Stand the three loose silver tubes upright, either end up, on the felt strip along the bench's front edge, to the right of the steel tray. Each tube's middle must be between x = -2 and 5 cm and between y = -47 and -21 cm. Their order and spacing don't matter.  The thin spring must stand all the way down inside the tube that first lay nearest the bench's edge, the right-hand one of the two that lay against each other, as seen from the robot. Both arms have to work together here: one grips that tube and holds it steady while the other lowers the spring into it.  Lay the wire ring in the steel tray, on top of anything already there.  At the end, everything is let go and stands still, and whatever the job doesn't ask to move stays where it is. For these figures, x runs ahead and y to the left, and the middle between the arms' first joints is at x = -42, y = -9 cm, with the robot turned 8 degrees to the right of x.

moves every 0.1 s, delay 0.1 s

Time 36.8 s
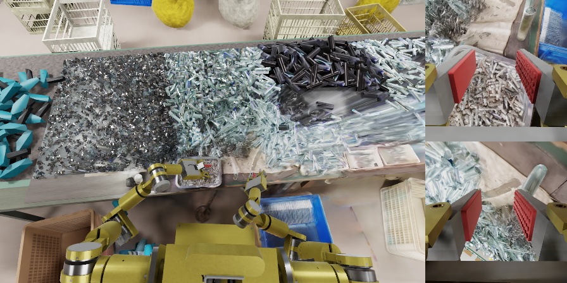C562 R565789358525571566427558465035e596771273 L503788361568569525535500406043e393762294

R514503505488470468500
R514504505488470468500
R515505506488470468500e512497508
R515507505487470468500e510498504
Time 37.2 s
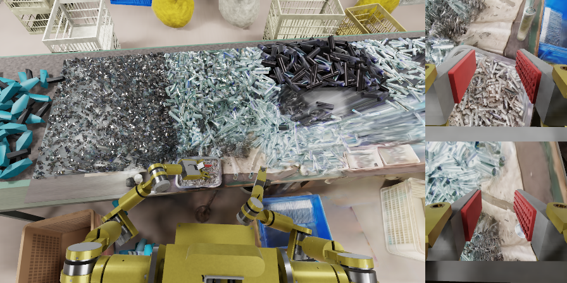C562 R571790359529571564487569429035e603768279 L503788361568569525535500406043e393762294

R514509504486470468500
R514510505485469469500
R515510505485470469500
R515512505485470470500e510500500
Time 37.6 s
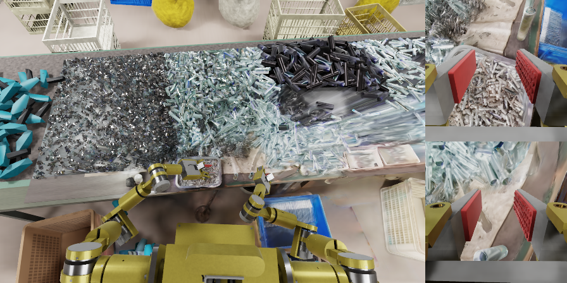C562 R577794361533571562553540425035e609767282 L503788361568569525535500406043e393762294

R514514505485471471500e511500499
R511515504490482481500
R507515505495491491500
R504511504498496496500e498507487
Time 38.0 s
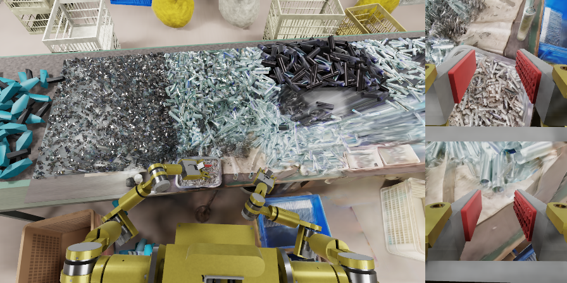C562 R582800363536571560584503446035e613767282 L503788361568569525535500406043e393762294

R503507502e490511481
R501505499
R500501499
hold
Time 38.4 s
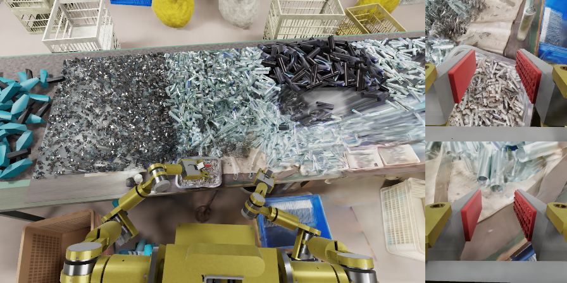C562 R583803364536571560585500448035e612769278 L503788361568569525535500406043e393762294

hold
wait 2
R503501505
R506501510
R510502518e496503494
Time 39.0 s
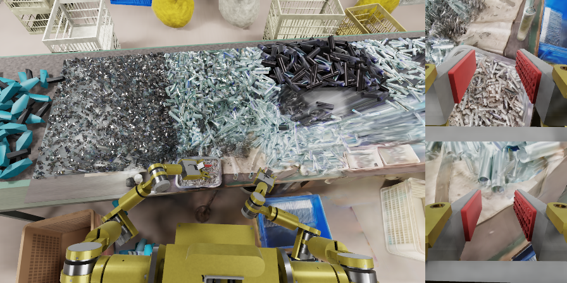C562 R583803365536571560585501448035e612769278 L503788361568569525535500406043e393762294

R515504525500499499500e496504493
R512510519
R509512514
R506513508
